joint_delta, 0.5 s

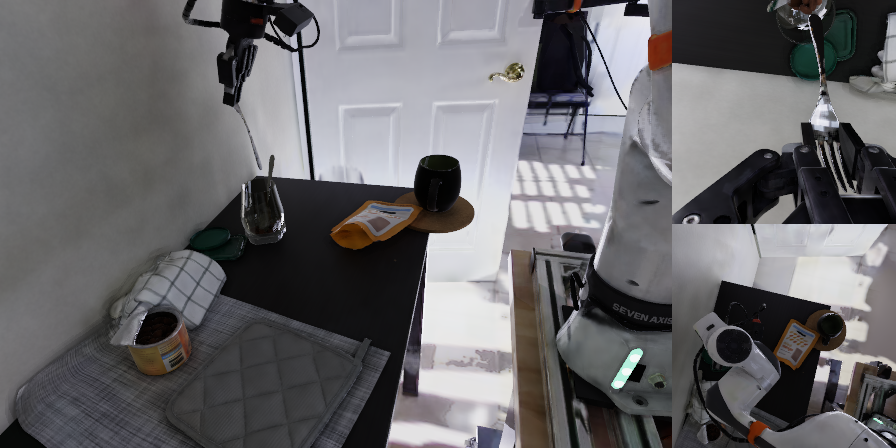R joints -3 10 -17 -109 17 136 -39, 646 -199 308, 33 6 -94, -14 99 1, 23. Camera 209 502 521, 29 -80 -53, -95 -30 -6

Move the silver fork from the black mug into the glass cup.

R502507499502502508498477
